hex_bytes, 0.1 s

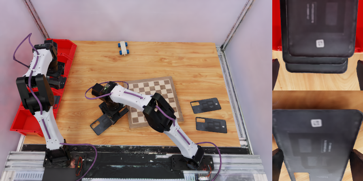R -129 968 380, 2 100 1, 67 0 -74, 76. L -415 908 575, -31 95 1, 6 1 100, 85. Camera 992, 1 87 49, 100 -1 0

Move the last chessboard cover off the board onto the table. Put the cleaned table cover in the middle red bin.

80080080080080080051F7FD7FA804800800800135
